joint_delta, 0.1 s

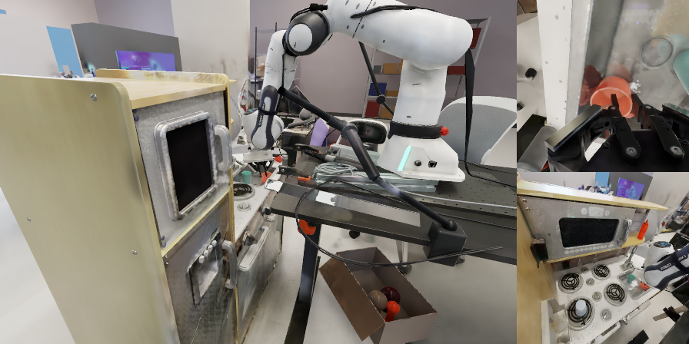R joints 2 67 -18 -100 -2 162 69, 552 -213 -23, -8 -27 -96, 95 27 -16, 24. Camera 148 819 469, 35 -85 -40, -92 -39 0

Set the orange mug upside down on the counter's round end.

R497524499532501500505476
